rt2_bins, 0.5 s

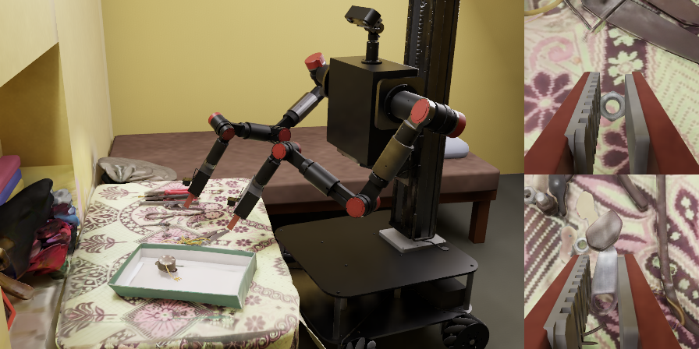R 588 -166 70, 44 -22 -87, -44 -90 1, 12. L 501 57 72, 46 -25 -85, -46 -89 1, 11. Camera 992 1675 855, -32 -88 -34, -94 34 0

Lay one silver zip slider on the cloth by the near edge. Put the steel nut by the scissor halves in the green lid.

0 41 156 130 130 129 237 255 176 212 143 144 159 136 255
